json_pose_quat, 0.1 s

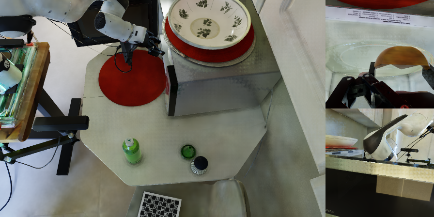R 775 96 144, 72 18 -67, -24 97 0, 73. Camera 735 -716 1018, 3 47 -88, 100 -4 1
{"arm": {"position": [0.775, 0.096, 0.144], "rotation": [0.405, -0.109, 0.906, 0.050], "gripper": 0.073}}

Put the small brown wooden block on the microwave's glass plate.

{"arm": {"position": [0.816, 0.117, 0.129], "rotation": [0.456, -0.112, 0.881, 0.056], "gripper": 0.033}}
